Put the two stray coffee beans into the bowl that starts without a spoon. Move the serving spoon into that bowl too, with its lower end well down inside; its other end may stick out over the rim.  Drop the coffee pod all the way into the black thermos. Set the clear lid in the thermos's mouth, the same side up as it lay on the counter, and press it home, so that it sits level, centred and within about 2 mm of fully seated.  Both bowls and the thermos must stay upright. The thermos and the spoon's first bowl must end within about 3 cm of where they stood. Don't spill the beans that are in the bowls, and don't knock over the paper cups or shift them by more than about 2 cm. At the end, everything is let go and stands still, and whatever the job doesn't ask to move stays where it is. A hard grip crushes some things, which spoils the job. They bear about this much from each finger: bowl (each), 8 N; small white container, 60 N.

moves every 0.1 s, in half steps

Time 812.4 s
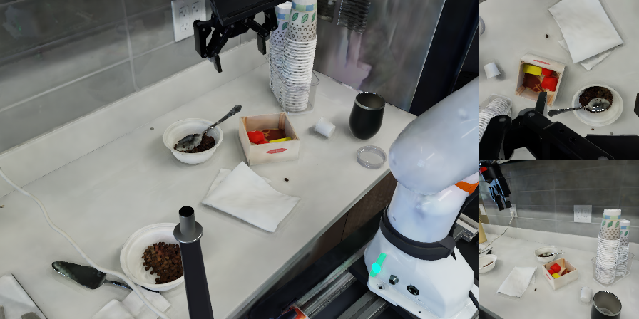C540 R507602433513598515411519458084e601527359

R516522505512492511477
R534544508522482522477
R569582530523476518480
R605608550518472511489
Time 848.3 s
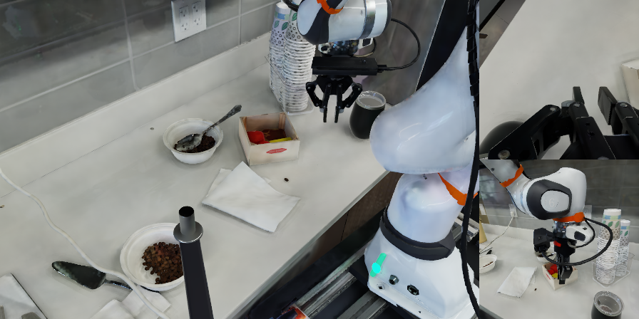C540 R561662469504599485400505507020e584523389

R371574382502428506500
R378572399501440508500
R383570412501450510500
R415566440499460511500
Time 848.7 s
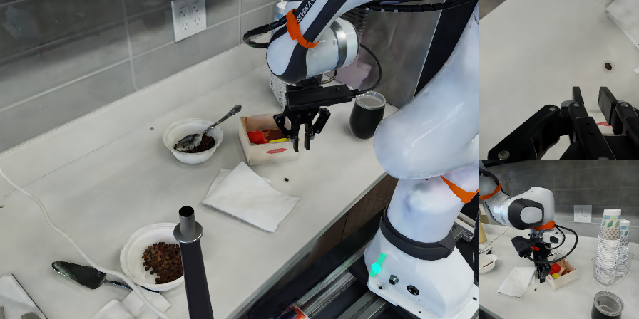C540 R543671454508599486403504477021e581523390

R442562458499466511500
R470544478499478511500
R486530490501486508500
R492516496501492508500
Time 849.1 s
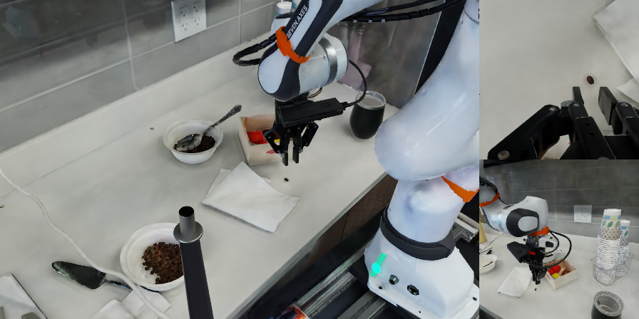C540 R539677450507599486406502467021e578524395

R493508498502494506500
R493504498502496506500
R494504500502498506500
R495504497502498506500
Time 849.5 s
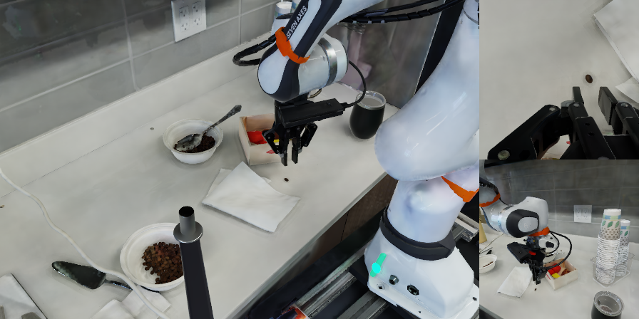C540 R538677450506599486406501466021e578524396

R499504496
R500504494
R501502496
hold
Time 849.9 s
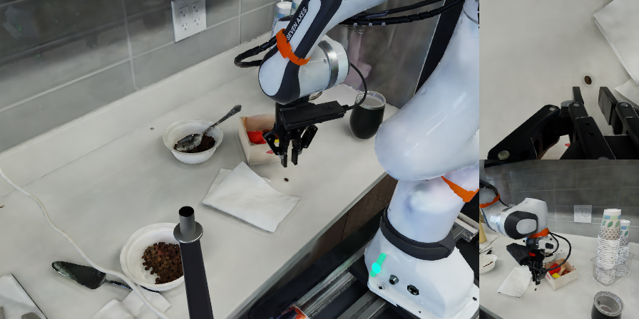C540 R538678450505599487406500465021e578524396

hold
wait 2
R498516494
R498534488
R497550484
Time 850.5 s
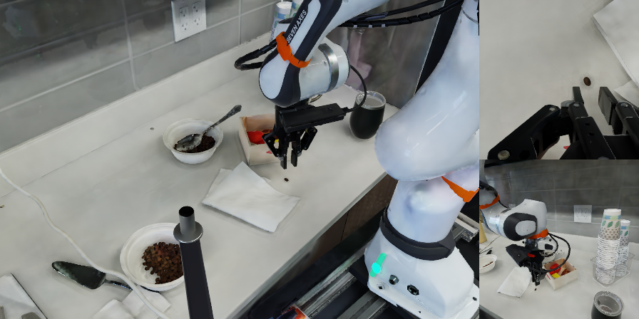C540 R538680449504599487406499465021e577525397

R496558482
R498550488
R498540494
R500530500
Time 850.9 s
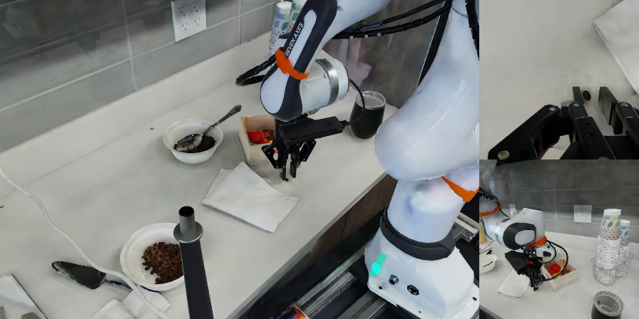C540 R537686447504599487407499464021e575526403

R499522503
R500518506
R500516506
R501512508
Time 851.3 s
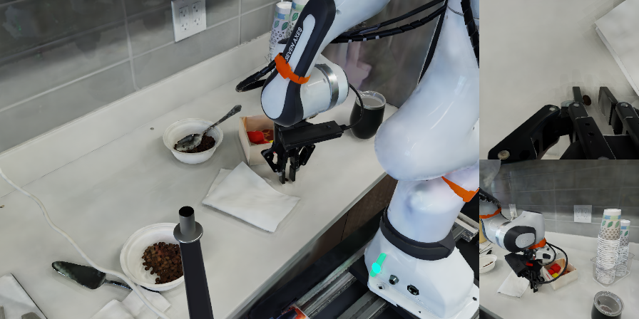C540 R537689446504599487407499464021e574527406

R501510508
R501506510
R501504510
R501504510
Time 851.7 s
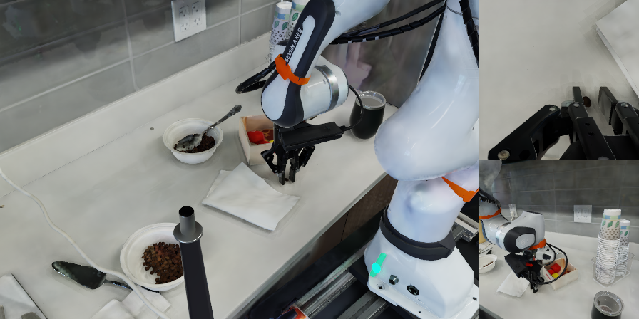C540 R537689446504599487407499464021e573527407

R501504510
R501504508
R500504506
R499504503
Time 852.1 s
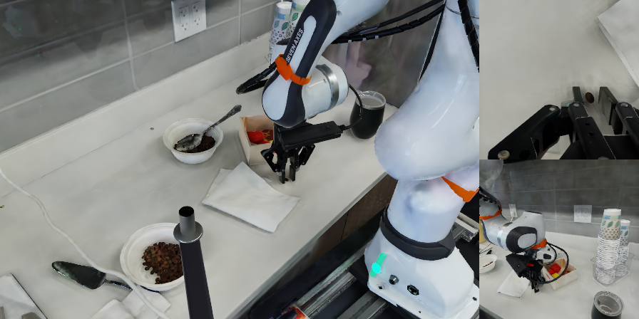C540 R537689447504599487406500465021e573528407

hold
R501504497
R501504497
R501504497
R501504497
R501504497
R501504497
R501504497
R501504497
R501504497499500498480
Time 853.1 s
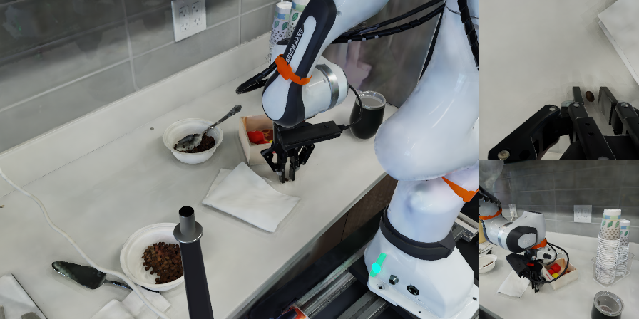C540 R537689448504599488406500465019e573528407

R501504497499500498480
R501504496497502499483
R504498494497502499492
R504498494497500499492
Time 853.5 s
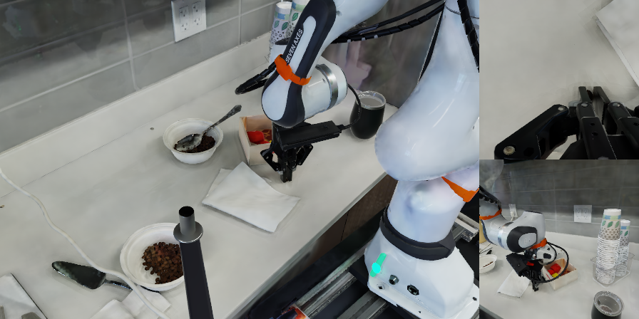C540 R537689448505599488406500465008e573528407

R504498494497500499492
R504498494
R504498494
R504498494
R504498494
R504498494
R504498494
R503472497
R501446497
R476428478507480502492
R450414457517460507492
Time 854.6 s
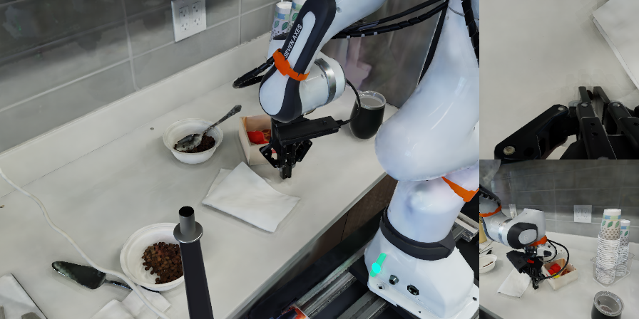C540 R536687448505599487406501465008e574527405

R414414412529430512492
R396420376538410513492
R390426357537396517492
R395432353536388520492
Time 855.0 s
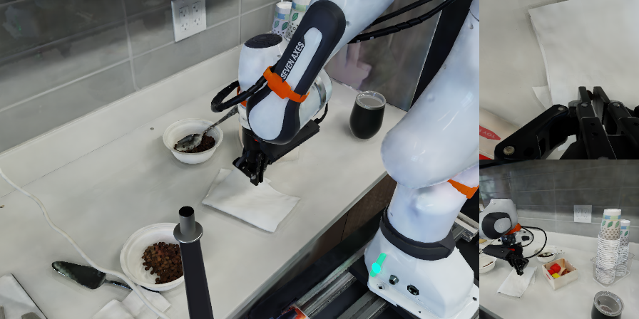C540 R515676430499600503432502427008e576524387

R400434362530384522492
R400436369525384524492
R396442370516382522492
R394446369506382519493
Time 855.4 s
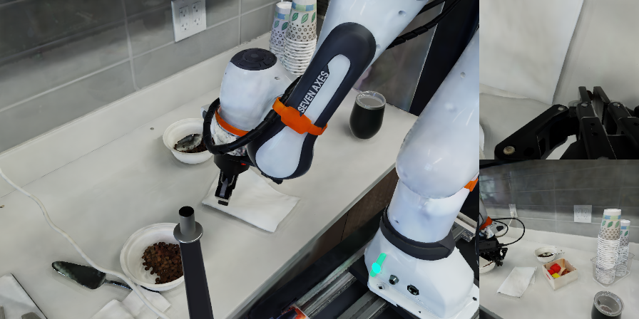C540 R497669407484598508485506401008e581523377

R384462372501384515492
R370474372495388510493
R367506384492398501492
R366534394491408492493
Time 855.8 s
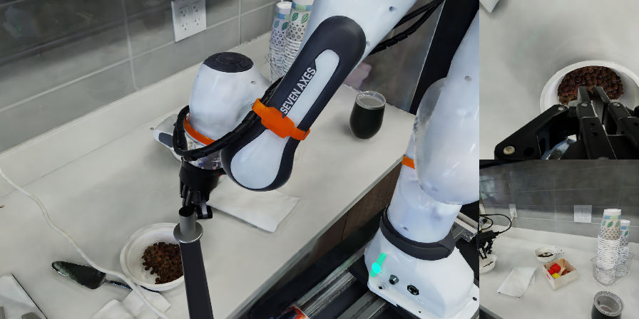C540 R480664387478597497539506408008e576524380

R402566431491432490492
R434586460492452490492
R465588484494470494493
R479578494497482497493
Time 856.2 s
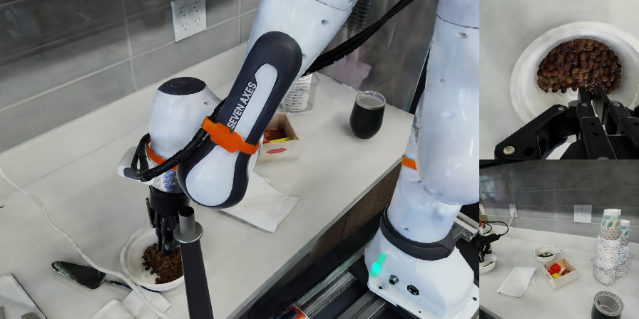C540 R471676380485598489559500419008e558528386

R483546499498490501493
R486520502499492503493
R488500502501494504493
R490488503502494506493
